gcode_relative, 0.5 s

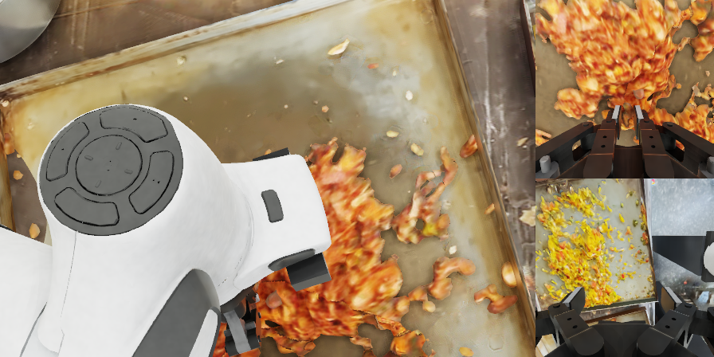R 332 -285 324, 0 0 -100, -100 3 0, 85. L 385 174 53, -2 0 -100, -94 -33 2, 15. Camera 284 34 754, 26 16 -95, 4 -99 -16

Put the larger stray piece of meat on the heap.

T2 G91 G1 X-0.4 Y0.1 Z-3.0 A-0.4 B0.2 C-0.7 S15.6
